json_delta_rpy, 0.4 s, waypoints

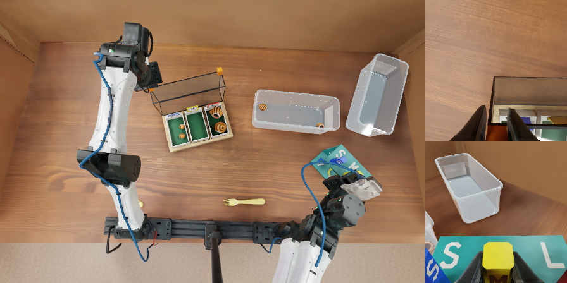R 205 -432 186, 64 -71 -30, -75 -66 -2, 18. L 491 231 188, 25 8 -96, 29 -96 -1, 16. Camera 156 9 862, 20 0 -98, 4 -100 0

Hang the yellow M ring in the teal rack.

{"right": {"position": {"x": 0.9, "y": -0.7, "z": -10.9}, "rotation": {"roll": -0.3, "pitch": 0.7, "yaw": 0.3}, "grip": 0.03}, "left": {"position": {"x": -3.8, "y": -4.6, "z": -2.9}, "rotation": {"roll": -0.3, "pitch": 1.3, "yaw": -1.0}, "grip": 0.12}}
